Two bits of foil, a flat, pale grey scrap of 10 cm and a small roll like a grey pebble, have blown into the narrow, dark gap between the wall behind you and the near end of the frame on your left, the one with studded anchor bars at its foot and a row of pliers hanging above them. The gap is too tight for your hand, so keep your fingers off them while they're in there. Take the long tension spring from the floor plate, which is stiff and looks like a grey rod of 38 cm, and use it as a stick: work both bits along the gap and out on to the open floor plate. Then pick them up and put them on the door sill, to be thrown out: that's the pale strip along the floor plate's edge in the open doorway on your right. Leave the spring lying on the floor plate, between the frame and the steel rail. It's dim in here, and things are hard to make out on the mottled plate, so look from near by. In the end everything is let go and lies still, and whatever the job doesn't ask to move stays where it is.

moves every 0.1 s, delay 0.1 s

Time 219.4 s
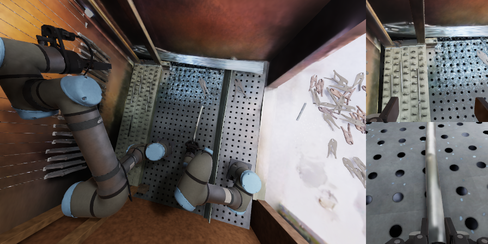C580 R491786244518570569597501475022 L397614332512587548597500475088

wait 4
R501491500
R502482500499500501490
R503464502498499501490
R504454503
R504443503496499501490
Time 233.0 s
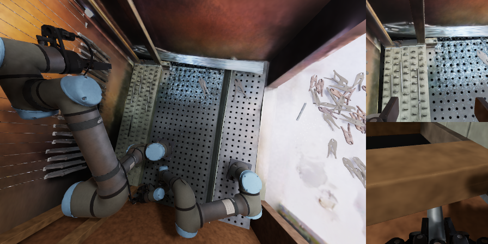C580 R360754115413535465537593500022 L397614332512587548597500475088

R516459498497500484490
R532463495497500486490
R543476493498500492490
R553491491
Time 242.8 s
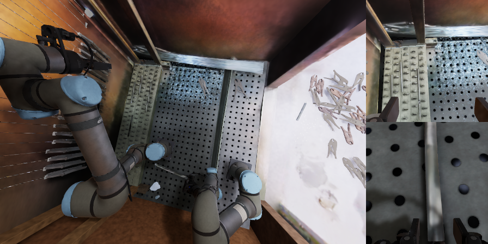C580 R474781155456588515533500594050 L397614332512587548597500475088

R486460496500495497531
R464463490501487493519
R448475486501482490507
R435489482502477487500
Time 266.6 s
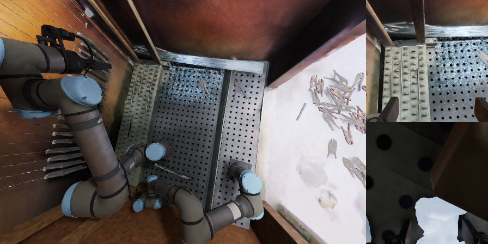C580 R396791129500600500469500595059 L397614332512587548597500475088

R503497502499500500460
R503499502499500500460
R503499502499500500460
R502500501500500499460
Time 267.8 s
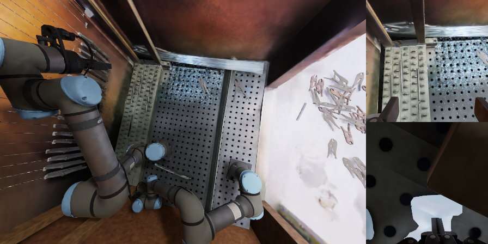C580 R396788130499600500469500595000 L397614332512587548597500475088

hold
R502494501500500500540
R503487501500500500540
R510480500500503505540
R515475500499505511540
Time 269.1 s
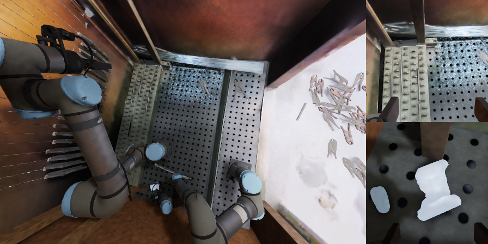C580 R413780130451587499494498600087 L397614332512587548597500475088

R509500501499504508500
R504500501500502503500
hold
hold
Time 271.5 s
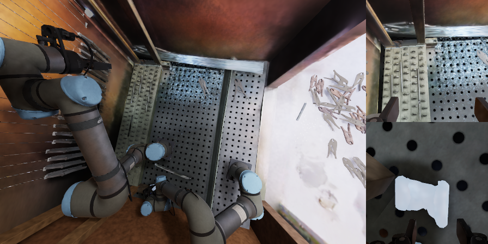C580 R406778127489599495588512546052 L397614332512587548597500475088

hold
hold
hold
hold
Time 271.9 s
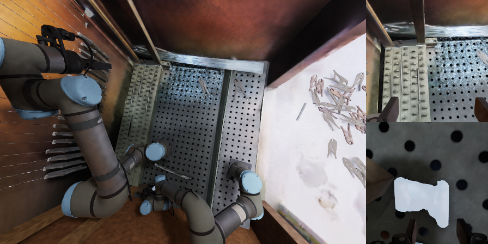C580 R406779127490599494589512544052 L397614332512587548597500475088

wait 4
R498504507
R496508514
R494515516
R495518512
R497518505
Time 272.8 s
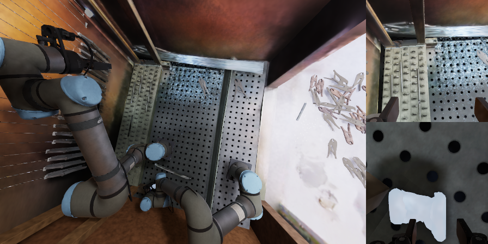C580 R405781131490599495589511544052 L397614332512587548597500475088

R499515502
R499511499
R499509499
R499505499
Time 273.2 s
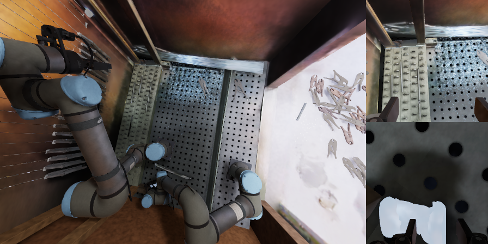C580 R404788133490599495589511544052 L397614332512587548597500475088

hold
hold
hold
R500499499500500501460
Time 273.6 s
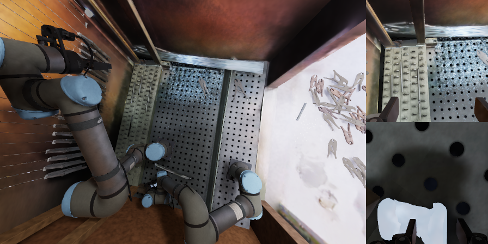C580 R404788133490599495589511544052 L397614332512587548597500475088

R500499499500501501460
R501499499500501500460
R501498500500500500465
R502499501500500499480
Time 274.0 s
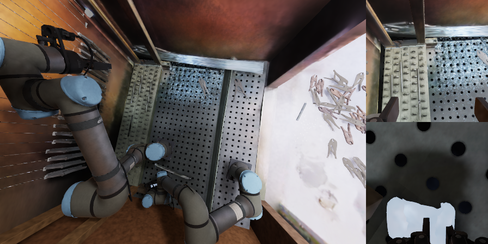C580 R403788132489599494589512544015 L397614332512587548597500475088

R501499501500500500490
R501499501500500500490
R500499501500500500491
hold
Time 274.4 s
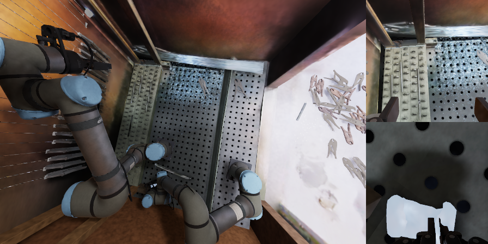C580 R404788132489599494589512544008 L397614332512587548597500475088

hold
hold
hold
R500492501
R501484501
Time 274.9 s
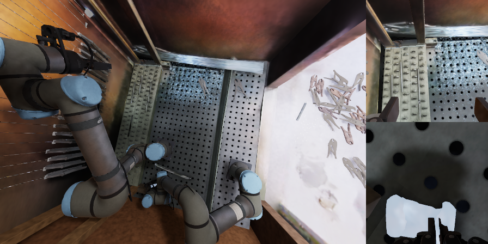C580 R404788132490599494589512544008 L397614332512587548597500475088

R502470502
R503463503500500500494
R509457507501501500494
R514457510501501499494
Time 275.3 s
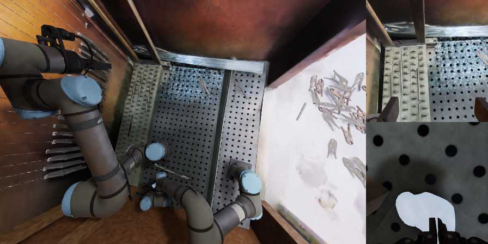C580 R405778133490599494589511544006 L397614332512587548597500475088

R524458516502502497494
R529461519502503495494
R535466522503504494494
R534469522503504494494
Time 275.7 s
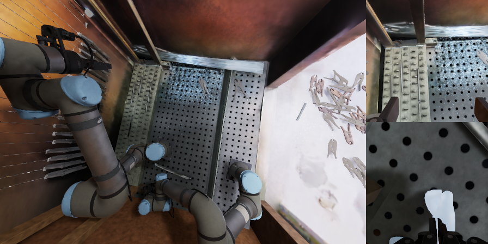C580 R414764138495600497591506542006 L397614332512587548597500475088

R528475518502503496494
R521480514502503497494
R511490507
R504495504
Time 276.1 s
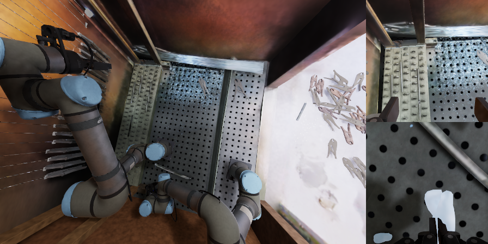C580 R423756144500600500592500538006 L397614332512587548597500475088

hold
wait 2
R508497508500502500494
R516495515500503500494
R531492528500507500494
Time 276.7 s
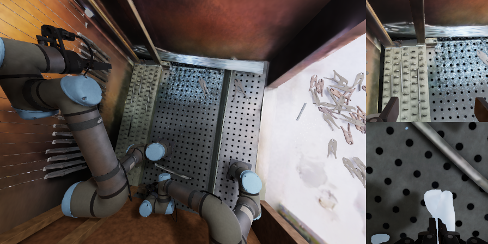C580 R425755146501600500593499537006 L397614332512587548597500475088

R539490535500509501494
R549488544500511501494
R552487546500512501494
R554487549500512500494
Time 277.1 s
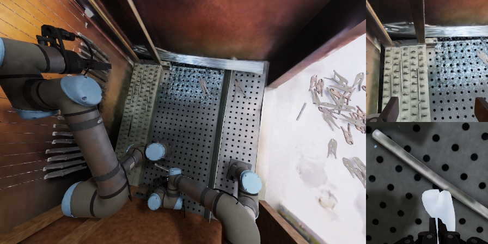C580 R440752159500600500596500526006 L397614332512587548597500475088

R554487548500513500494
R553487549500512500494
R553488549500513500494
R552489551500513500494
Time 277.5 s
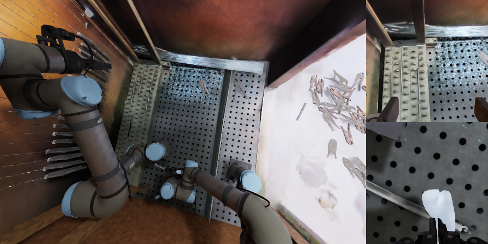C580 R459747176500600500599500511006 L397614332512587548597500475088

R553491551500513500494
R552491553500513501494
R551492553500514500494
R549493554500514500494
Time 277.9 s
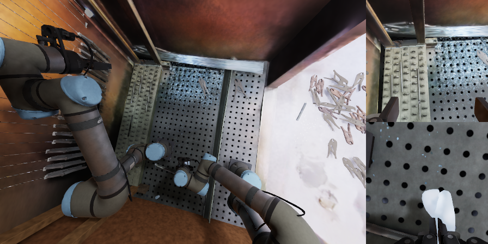C580 R478744195500600500600500494006 L397614332512587548597500475088

R549495554500514500494
R548496556500515500494
R548497557500515500494
R546498558499516500494
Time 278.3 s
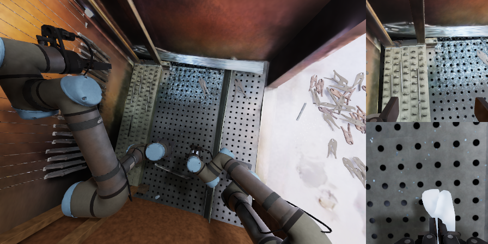C580 R495742215500600500597500476006 L397614332512587548597500475088

R546499558500515500494
R545500558500516500494
R545501558500515500494
R548501556500516500494
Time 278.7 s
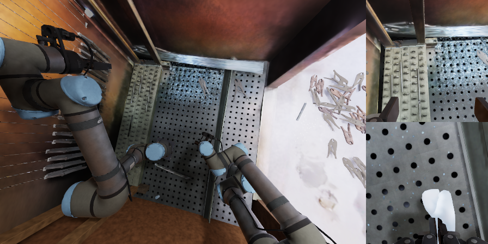C580 R511741236500600500591500458006 L397614332512587548597500475088

R550501554500517500494
R555501549500518500494
R558501546500518500494
R562501540500518500494
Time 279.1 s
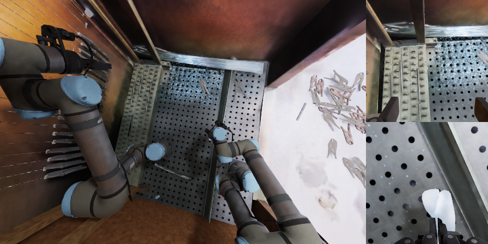C580 R530742255500600499579500439006 L397614332512587548597500475088

R564501537500518500494
R567502530500518500494
R569503526500518500494
R571503520501518500494
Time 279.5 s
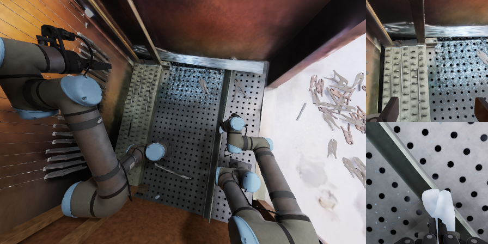C580 R550742266500600499566499425006 L397614332512587548597500475088

R572504517500518500494
R573504513500518500494
R573506509500518500494
R574506503500518500494
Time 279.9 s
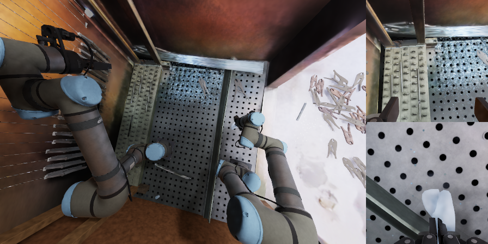C580 R575744273500600499547500412006 L397614332512587548597500475088

R574507500500518500494
R573509494500519500494
R572510490500519500494
R571512484500519500494
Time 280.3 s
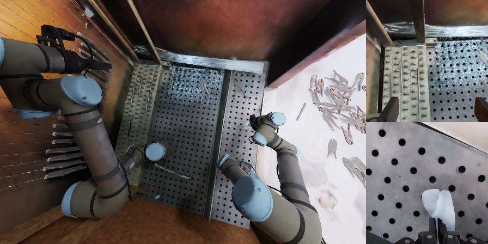C580 R605747273500600500523500403006 L397614332512587548597500475088

R570513480500518500494
R570513478500518500494
R569513477500518500494
R563517477500516500494
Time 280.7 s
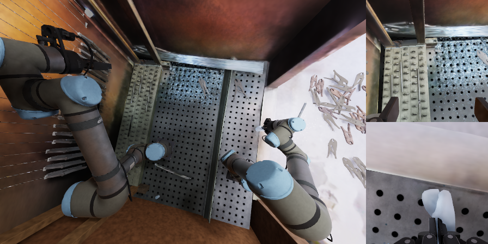C580 R630751266499600500500500400006 L397614332512587548597500475088

R557521477500515500494
R535528480500509500494
R517532484500505500494
R500532485
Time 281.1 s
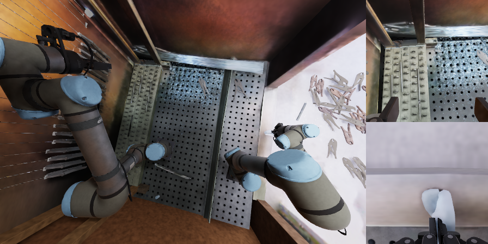C580 R647757259499600500484500401006 L397614332512587548597500475088

R498528485
R496522483
R496518483
R496515482
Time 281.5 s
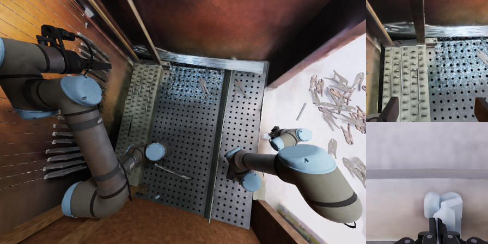C580 R647768253500600500483500401006 L397614332512587548597500475088

R497514482
R497513483
R497512483
R494510487
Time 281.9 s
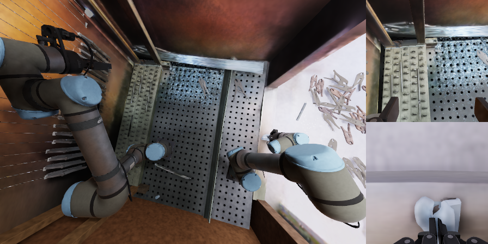C580 R647772248501600501483501401006 L397614332512587548597500475088

R500500500500500500494
R500500500
R499502497
R499498499
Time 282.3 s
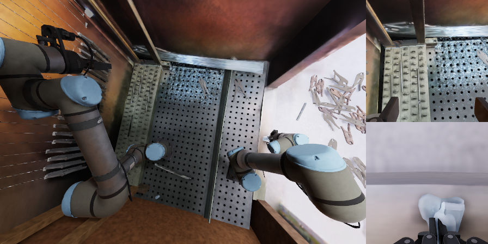C580 R648772248501600501483501401006 L397614332512587548597500475088

hold
hold
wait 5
R500500500500500500540
R500500500500500500540
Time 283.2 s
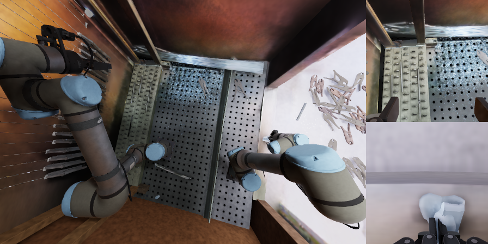C580 R647772247501600501483501401006 L397614332512587548597500475088

R500499500500500500540
R500498500500500500534
R500492500500500500522
R501486500500500500510
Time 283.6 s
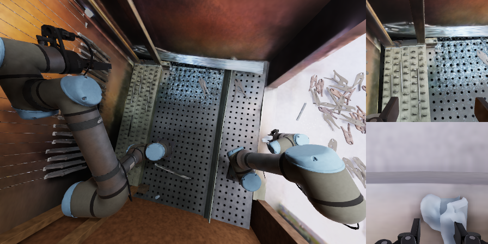C580 R647772247501600501483501401042 L397614332512587548597500475088

R500471501
R499462503
R494455506
R490457510
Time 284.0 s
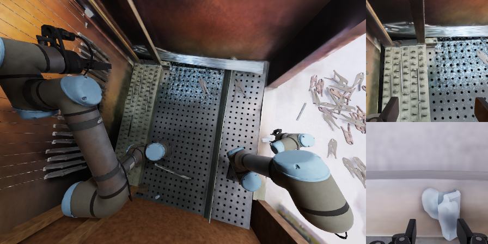C580 R647763247501600501483501401052 L397614332512587548597500475088

R490466509
R492476508
R496489504
R498495503
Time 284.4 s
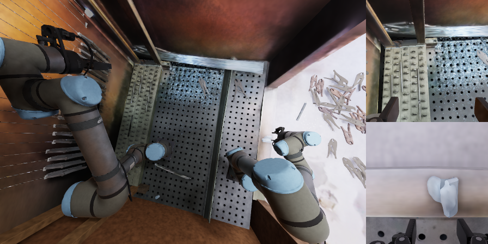C580 R643750250501600501483501401052 L397614332512587548597500475088

hold
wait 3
R492500505
R483501509500498501500
R465502518499497501500
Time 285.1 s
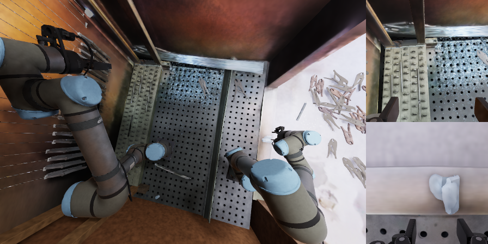C580 R642749252501600501483501401052 L397614332512587548597500475088

R454502523499495501500
R440502529499495501500
R437503530500494502500
R431503529500494502500
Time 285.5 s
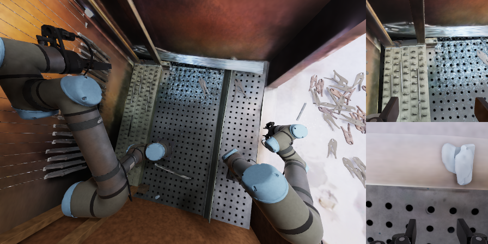C580 R625750260500600500489500401052 L397614332512587548597500475088

R431504526499494502500
R428504520499494502500
R428504516499494502500
R426503508500494502500
